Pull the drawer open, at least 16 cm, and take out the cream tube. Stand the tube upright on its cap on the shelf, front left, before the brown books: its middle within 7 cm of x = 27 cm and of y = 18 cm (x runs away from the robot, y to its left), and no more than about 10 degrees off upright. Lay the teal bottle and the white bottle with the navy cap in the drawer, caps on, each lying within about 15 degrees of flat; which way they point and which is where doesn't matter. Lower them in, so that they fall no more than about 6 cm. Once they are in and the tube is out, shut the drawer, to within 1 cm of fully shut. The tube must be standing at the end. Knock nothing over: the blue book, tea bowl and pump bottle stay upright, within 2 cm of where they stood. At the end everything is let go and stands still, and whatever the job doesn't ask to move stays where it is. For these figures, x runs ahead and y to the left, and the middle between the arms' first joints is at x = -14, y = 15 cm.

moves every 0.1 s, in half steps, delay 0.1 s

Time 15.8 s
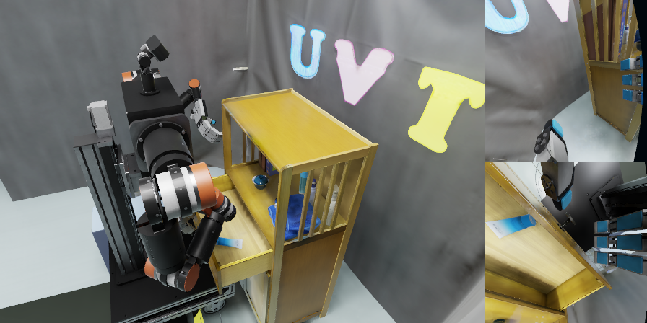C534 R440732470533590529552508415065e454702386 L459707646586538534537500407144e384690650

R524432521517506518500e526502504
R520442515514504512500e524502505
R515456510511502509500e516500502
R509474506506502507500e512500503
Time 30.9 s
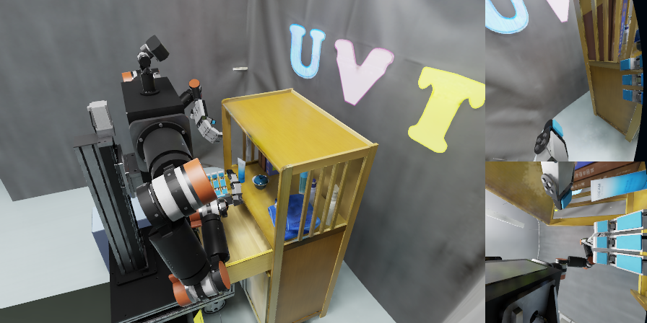C534 R478698512484424563562443447065e478697379 L459707646586538534537500407144e384690650

R527478496507496455500e513494494
R533474494506494442500e518492492
R534472490504492431500e523490492
R537474489504492422500e525488491
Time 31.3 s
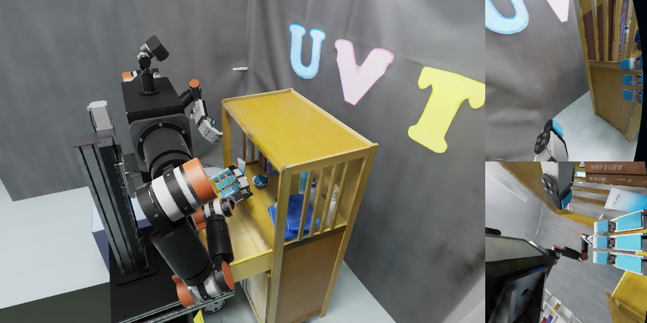C534 R484692510447437557534423446065e482696377 L459707646586538534537500407144e384690650

R540480486503490413500e526486489
R545486484497490406500e529486488
R552492482492492402500e530484489
R560496479489492399500e529482488
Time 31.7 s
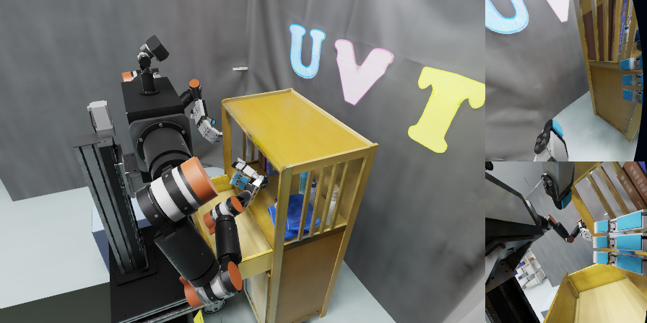C534 R493689507415490552478417449065e488693375 L459707646586538534537500407144e384690650

R568500476485494397500e527482487
R577502475481498397500e527482487
R587500472478500400500e527480487
R590494469477502407500e525480486
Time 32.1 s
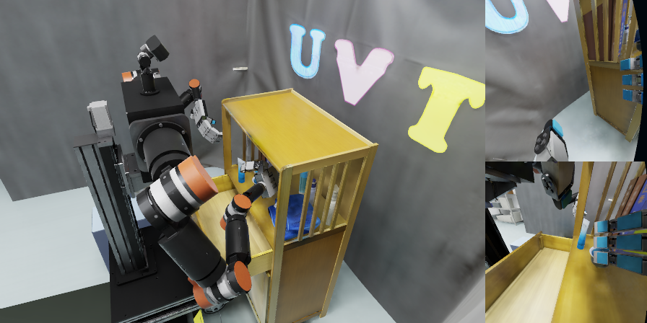C534 R507690502429554546429445456065e493689372 L459707646586538534537500407144e384690650

R593486468478504411500e522482487
R591480468477506417500e520482489
R583476466477508428500e517484490
R570474470480508438500e514486493
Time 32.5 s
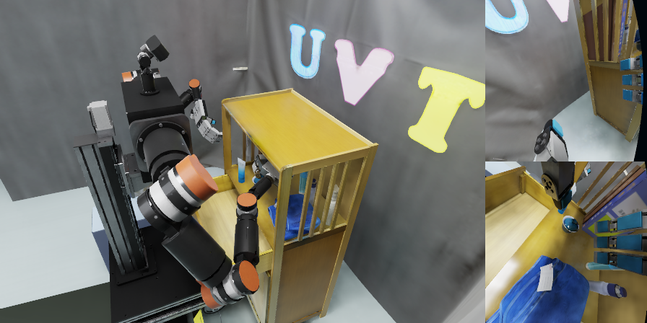C534 R529687494487594531406499465066e498685370 L459707646586538534537500407144e384690650

R557474476485508451500e511490494
R542478480490506466500e509492495
R523486490493504480500e505496498
R510496497497502492500e502498501
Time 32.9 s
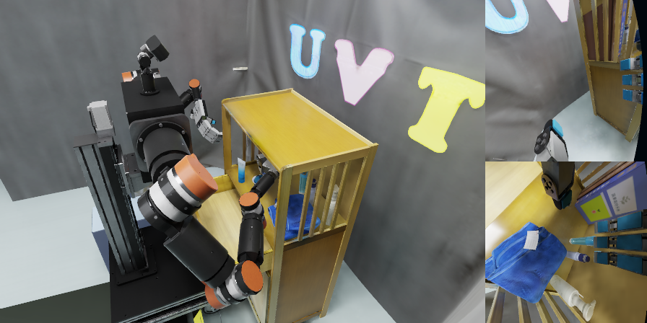C534 R538682490516596522408522469066e500683369 L459707646586538534537500407144e384690650

hold
hold
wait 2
R516498504502504501500e503502508
R554498511502518501500e509508536
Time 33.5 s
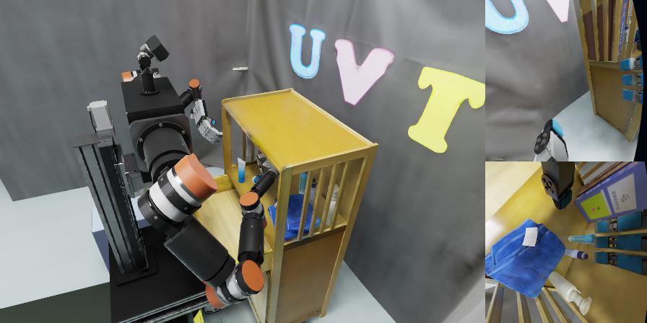C534 R539682490516596523407522469066e500683370 L459707646586538534537500407144e384690650

R595500521501532503500e515514571
R615506529500540506500e518514600
R614512529496546511500e517510617
R594520525492544514500e512500619
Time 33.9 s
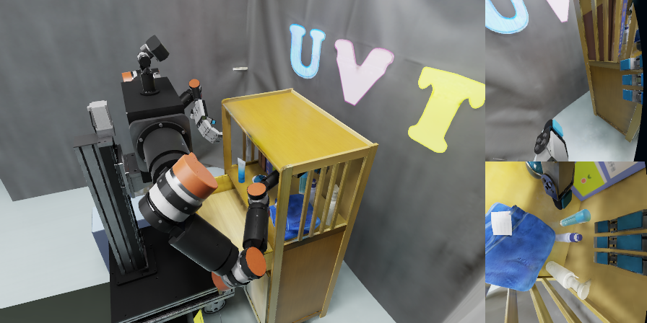C534 R564684494518597515402518499066e503685388 L459707646586538534537500407144e384690650

R566524522490538515500e508494609
R539522516488530514500e503490590
R517514511494516510500e500492554
R503504508499504504500e499498519
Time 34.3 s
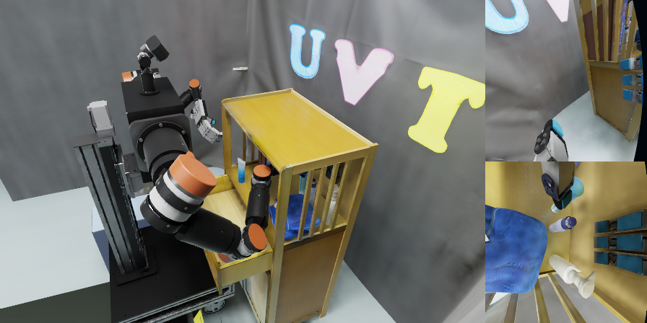C534 R574689498510599505402509520066e504685406 L459707646586538534537500407144e384690650

hold
hold
hold
hold
R503512497497502501481
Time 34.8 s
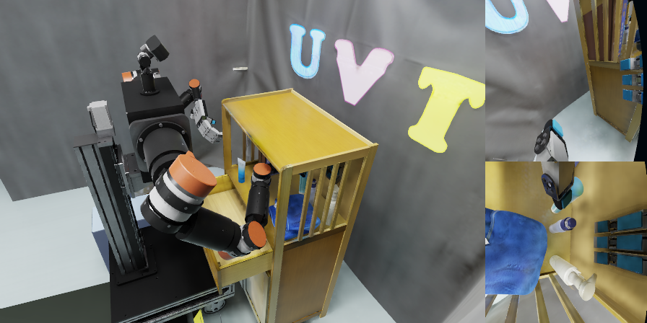C534 R574689498510599504402509520066e504685407 L459707646586538534537500407144e384690650

R506522496496502500481
R505520498497502501506
R503522499
R499526502
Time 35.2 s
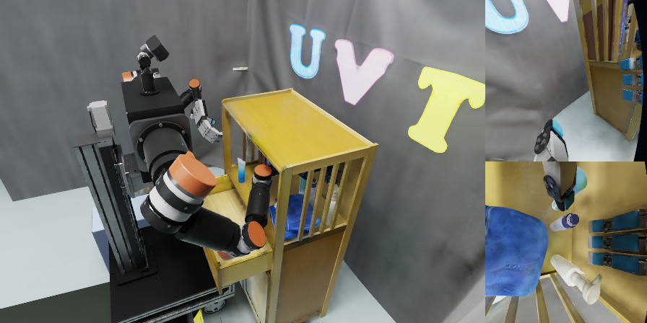C534 R575693497509600502403508521045e504685407 L459707646586538534537500407144e384690650

R500530500
R500522500
R500522500
R500526500
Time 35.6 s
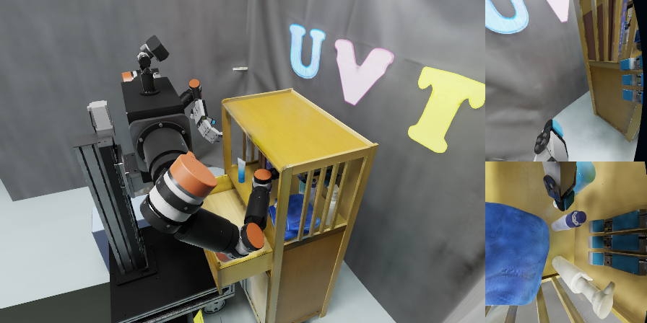C534 R575698497509600502403508521045e503686407 L459707646586538534537500407144e384690650

R499528497
R499520497
R500518500
R500520500
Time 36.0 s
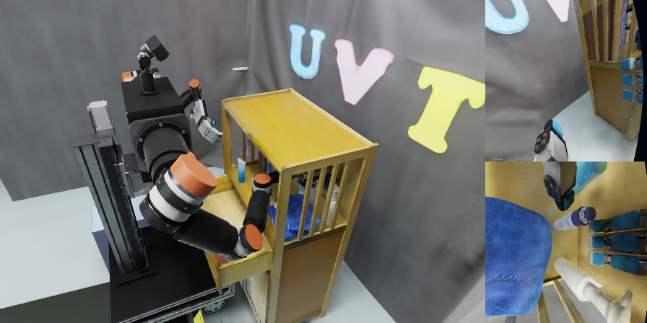C534 R575703497509600502403508521045e502687406 L459707646586538534537500407144e384690650

R500520500
R500518500
R498516499
R498512499
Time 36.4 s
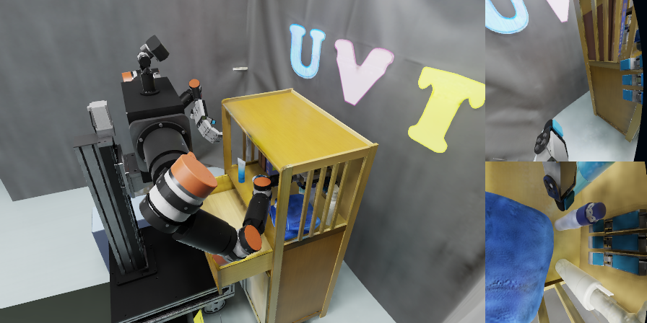C534 R575707497509600502403508521045e501687406 L459707646586538534537500407144e384690650

R503506499
R505502498
R507500499
R506498500
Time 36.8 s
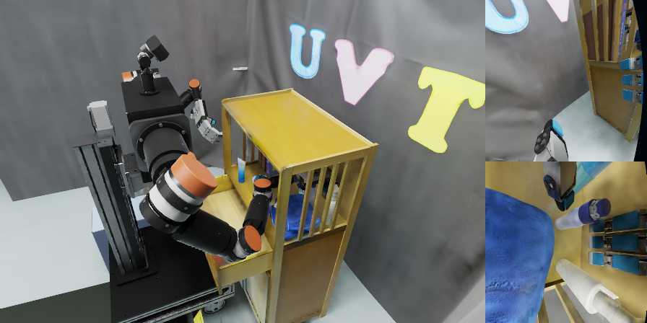C534 R575708497509600502403508521045e501687405 L459707646586538534537500407144e384690650

R503498499498500499460
R500500500500500500460
R500500500500500500494
hold
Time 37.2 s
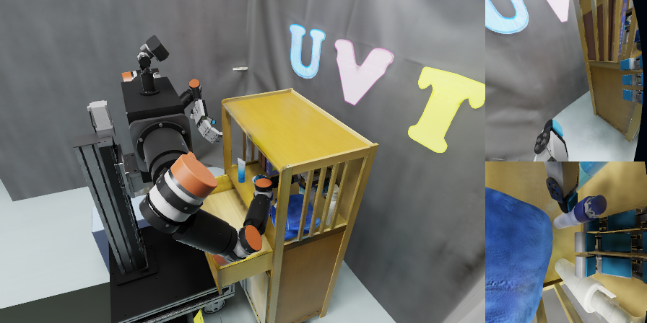C534 R576708497509600502403509521002e501687406 L459707646586538534537500407144e384690650

hold
hold
hold
R500488500
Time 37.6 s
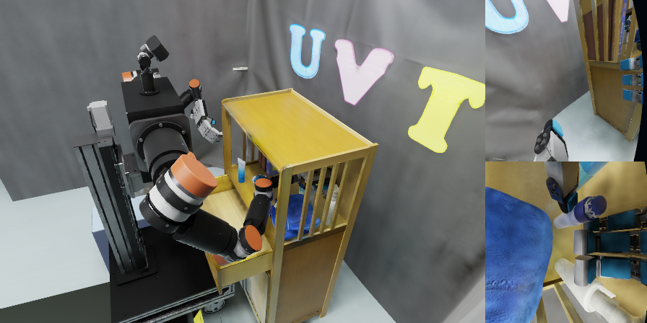C534 R576708497509600502403509521000e501687406 L459707646586538534537500407144e384690650

R500476500
R499472502
R499480502
R500492500
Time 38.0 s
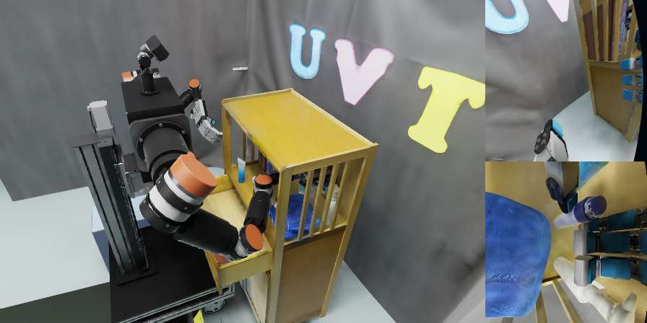C534 R576703497509600501403509521000e502687406 L459707646586538534537500407144e384690650

hold
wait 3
R497496503e500500500
R484490508500500496500e499500502
R465482516502498490500e497502503
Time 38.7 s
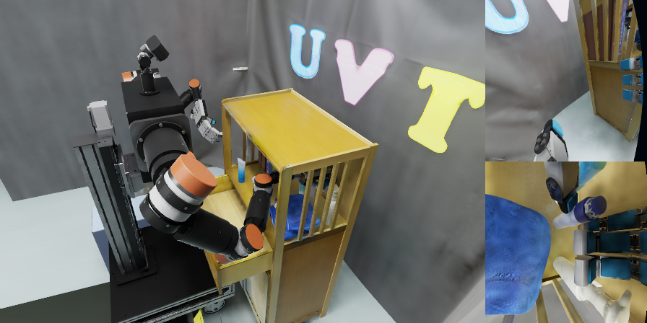C534 R575702497510599501403510522000e502686406 L459707646586538534537500407144e384690650

R446474521503498486500e493502506
R430470524502498484500e494502510
R414466526504498484500e492502514
R398462523509498484500e491502518
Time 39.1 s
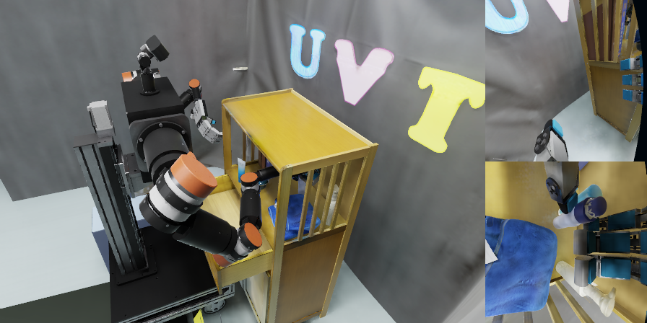C534 R562696502521598504404519521000e501687408 L459707646586538534537500407144e384690650

R385460518513496484500e489504517
R380464510516494487500e487506516
R375468499518494492500e485506516
R375472488519494495500e484506517
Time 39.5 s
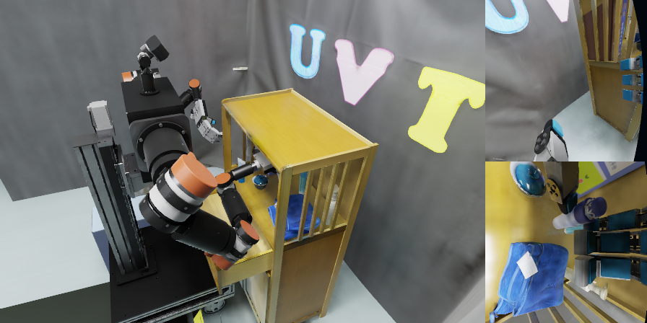C534 R538687504531594515406527522000e498688411 L459707646586538534537500407144e384690650

R382478478520494497500e484506517
R392484469520494504500e485506516
R404490466519494507500e484506513
R418494463516496509500e484506513
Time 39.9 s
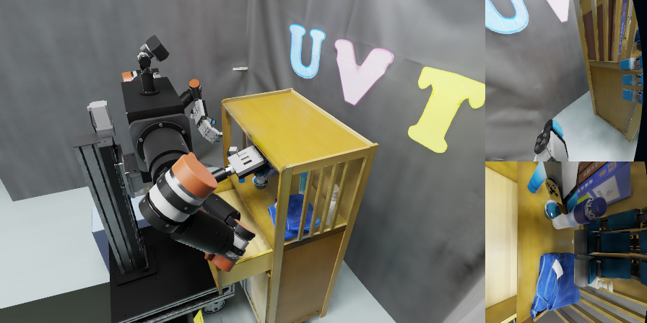C534 R511682497529590532405522522000e495689414 L459707646586538534537500407144e384690650

R433500462513496510500e487506512
R450502469511496509500e491504507
R467502476508498507500e491504505
R480502485e494502504
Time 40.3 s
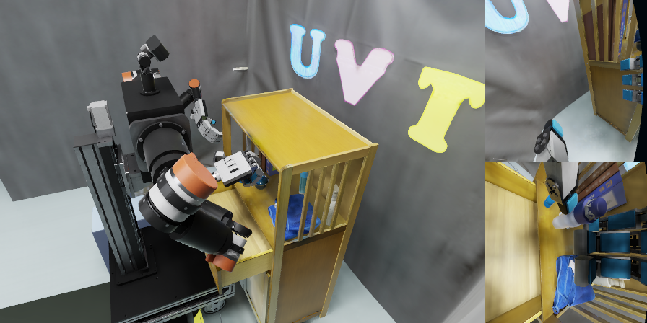C534 R501682491523589540404515522000e493690416 L459707646586538534537500407144e384690650

R491502494e497500503
hold
hold
hold
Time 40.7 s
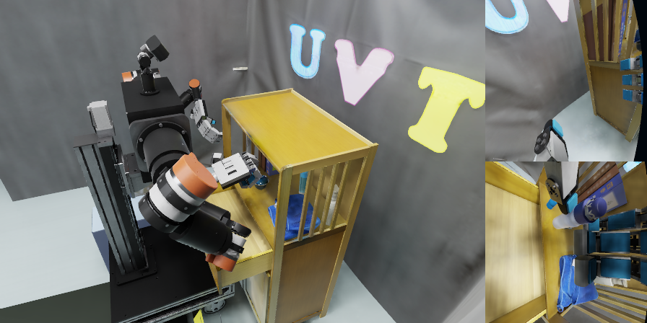C534 R499683490522589541403514522000e492691416 L459707646586538534537500407144e384690650

hold
R500514500494502500500e495502502
R500552494474508500500e484508502
R500598485449512499500e469516503
R496632468429516499500e456520502
R489650446416518500500e445522502
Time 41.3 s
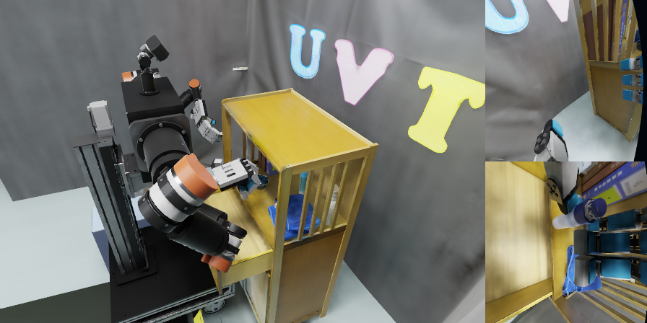C534 R499702485525597504406523524000e486693417 L459707646586538534537500407144e384690650

R481650423406518503500e438522503
R474636405403518506500e436520504
R464612397405516507500e434516504
R461586400413512508500e438514503
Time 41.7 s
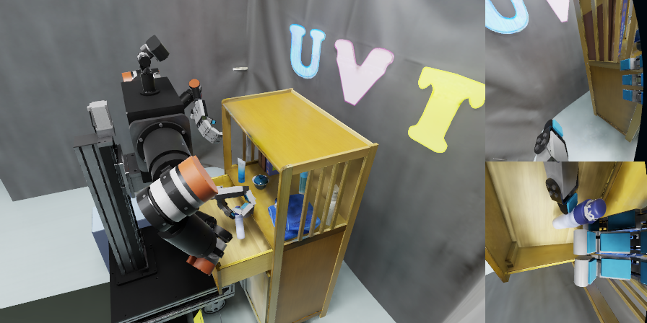C534 R494732465518573434407535514000e474697417 L459707646586538534537500407144e384690650

R462562411425510509500e448510501
R469538432443508507500e459506501
R480518459468504504500e477502499
R491506485490502503500e492502499
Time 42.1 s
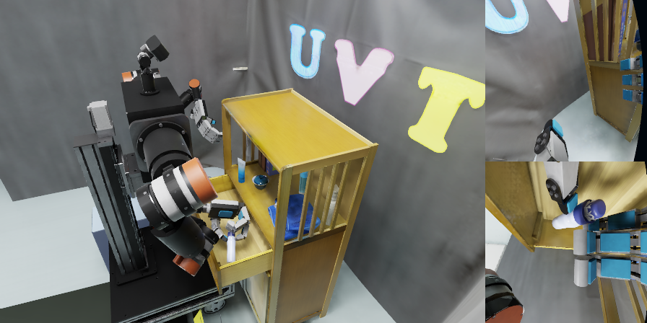C534 R488740452511542410406534505000e465699418 L459707646586538534537500407144e384690650

hold
hold
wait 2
R500512500
R500524500
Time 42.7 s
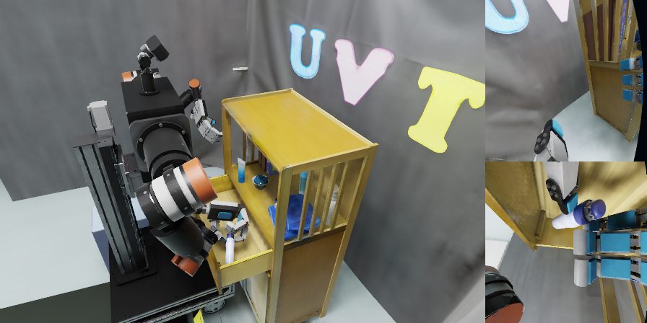C534 R488742451510540409406534505000e464699417 L459707646586538534537500407144e384690650

R501526498
R501526498
R500518500
R500510500
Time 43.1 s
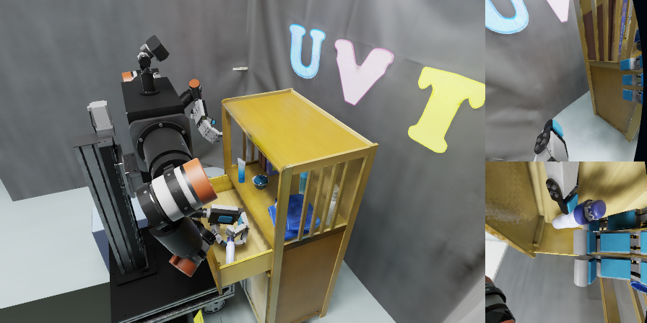C534 R488747450510540409406534505000e462699417 L459707646586538534537500407144e384690650

R500510500e486502492
R500510500e485502494
R497506497500500500526
R496500499500500500526
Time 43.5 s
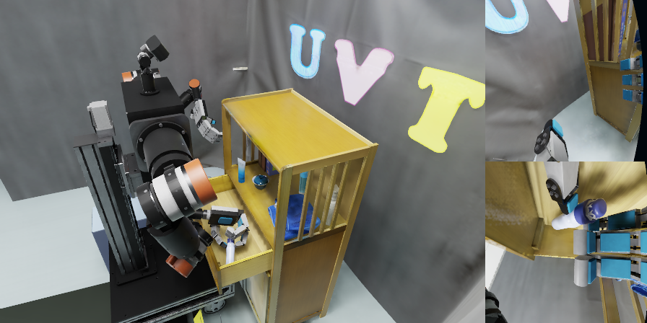C534 R488749451510540409406534504006e460699416 L459707646586538534537500407144e384690650

R496500500500500500539
R497500501500500500527
R498500499500500500537
R496500499500500500528
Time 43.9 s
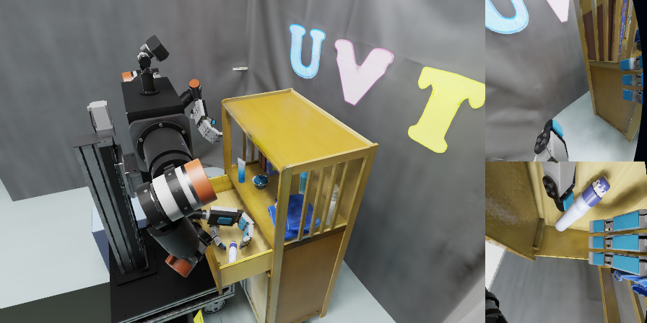C534 R487749450510540409406534504055e460699416 L459707646586538534537500407144e384690650

R497500501500500500513
hold
R500488500
R500476500
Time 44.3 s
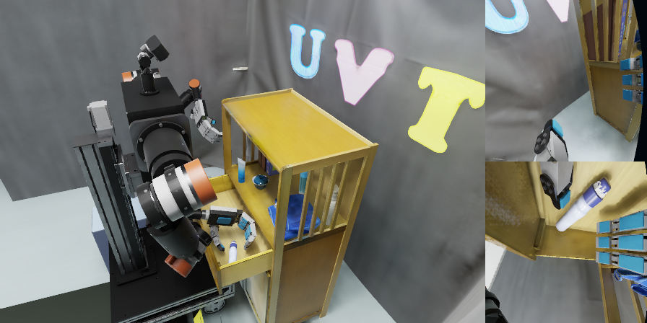C534 R487748451510540409406534504073e460699417 L459707646586538534537500407144e384690650

R500474500
R500476500
R502476501
R502474501e495502491
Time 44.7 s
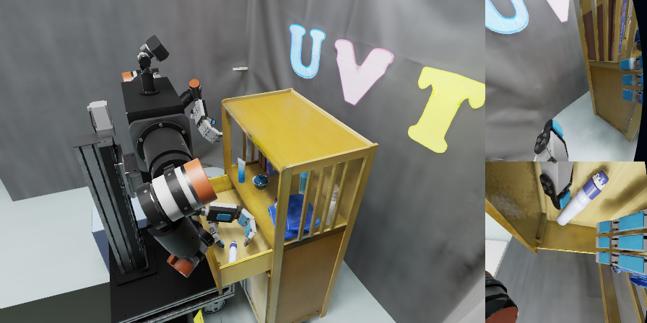C534 R487742451510540409406534504073e461699416 L459707646586538534537500407144e384690650

R500472500e493502491
R499476497
R500488500
hold
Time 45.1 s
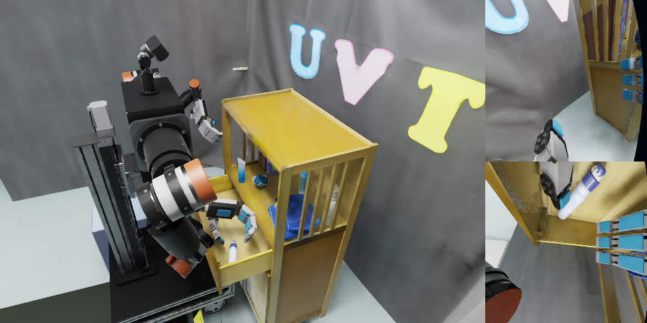C534 R487737450510540409406534504074e461699415 L459707646586538534537500407144e384690650

hold
hold
R502494512510500497500e502500501
R503474540539502494500e505498504
R506446571570504492500e509498504
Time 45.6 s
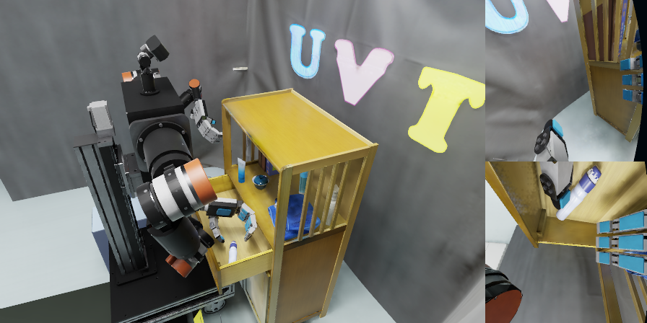C534 R487735455511552415407535510074e462699416 L459707646586538534537500407144e384690650

R509422585588504490500e512496507
R511408580590506491500e512496507
R512410561578506493500e510498506
R508438533550504494500e507498503
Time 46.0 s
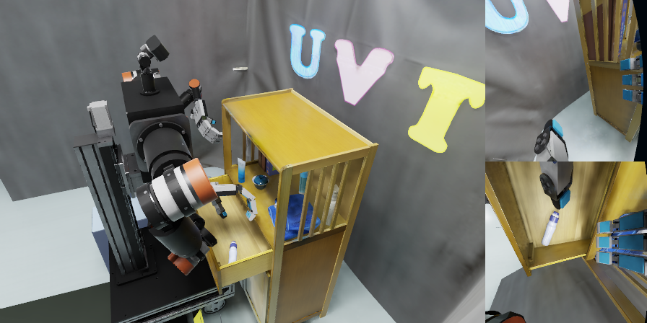C534 R489719470513590457410528532074e464699417 L459707646586538534537500407144e384690650

R504476512518502499500e502500501
R501496503
hold
hold
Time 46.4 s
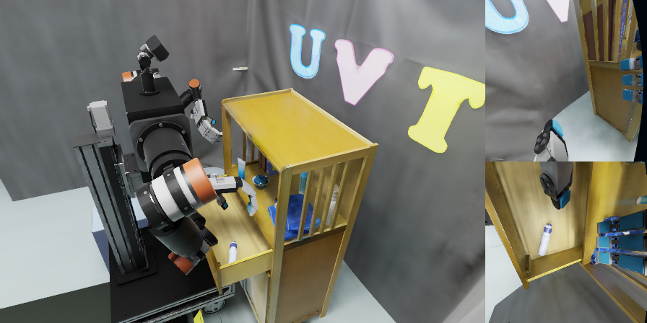C534 R489713473514595471410524537074e467698418 L459707646586538534537500407144e384690650

hold
R521494513506500496500e514498502
R574472547519498484500e548490509
R630440583534498470500e583478518
R663406598542496465500e604464525
R664384592542494465500e606454521
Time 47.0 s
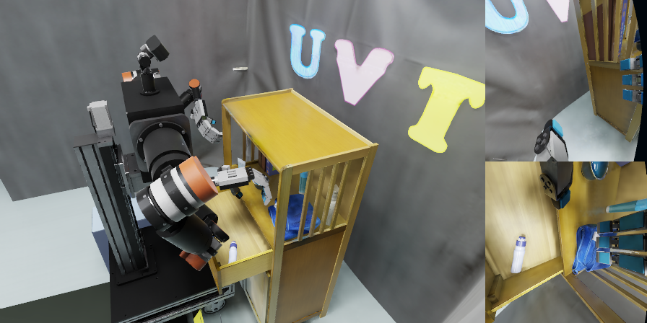C534 R514701489531595495414530542074e478694420 L459707646586538534537500407144e384690650

R637388572535494471500e588454518
R586422543522496483500e556466512
R533466513507498492500e522486505
R506492502
